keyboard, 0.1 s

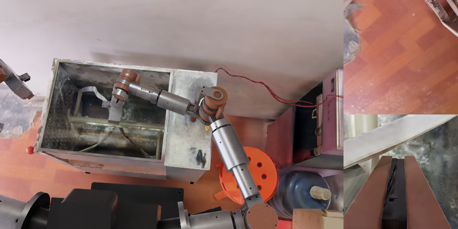R -241 1306 412, -23 96 13, 12 -11 99, 0. L -603 1235 472, 0 100 0, 68 0 -73, 72. Camera 1265, 0 96 28, 100 0 0

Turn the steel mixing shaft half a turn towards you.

R> s6 k1
